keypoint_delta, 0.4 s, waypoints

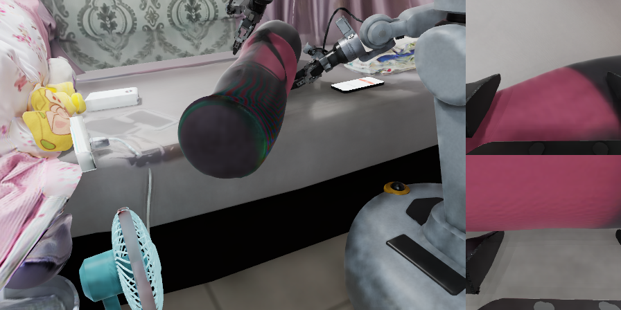R 158 349 1083, -83 54 15, 20 3 98, 98. L 11 223 1112, -34 82 47, 42 -31 85, 98. Camera 353, -3 48 88, 100 6 0

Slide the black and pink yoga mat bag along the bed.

R476491456503492482484493485 L491506442492504499503505483
